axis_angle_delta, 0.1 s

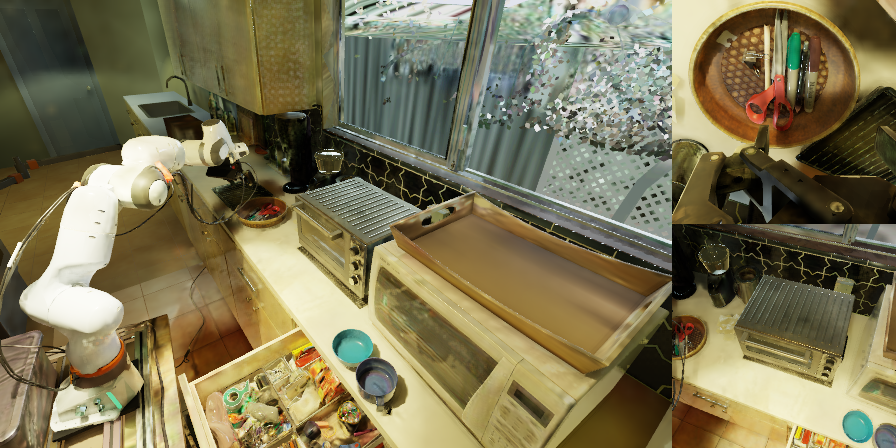R 558 592 186, 27 23 -94, -69 72 -2, 88. Camera 301 -810 822, 40 76 -52, 89 -46 0

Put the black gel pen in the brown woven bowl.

position: -0.4 0.1 -0.4; rotation: 0.26 0.97 0.03 1.5; gripper: 8.8
